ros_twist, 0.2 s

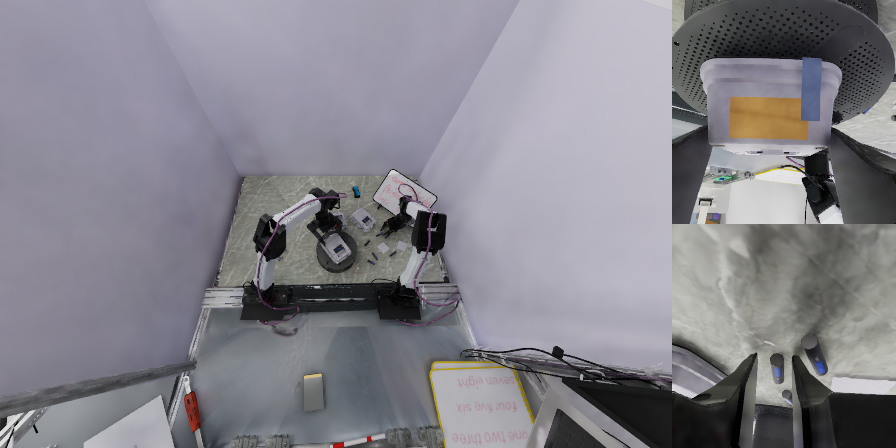R 350 -287 16, 4 20 -98, -88 -46 -13, 24. L 247 13 133, -16 -14 -98, 62 -78 1, 85. Camera -160 12 972, 50 -3 -87, 1 -100 3

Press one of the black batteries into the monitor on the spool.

right_twist: {linear: {x: 0.000, y: 0.000, z: 0.000}, angular: {x: 0.02, y: -0.03, z: 0.00}}
right_gripper: {position: 0.024}
left_twist: {linear: {x: 0.005, y: 0.007, z: -0.022}, angular: {x: 0.08, y: -0.02, z: -0.01}}
left_gripper: {position: 0.044}
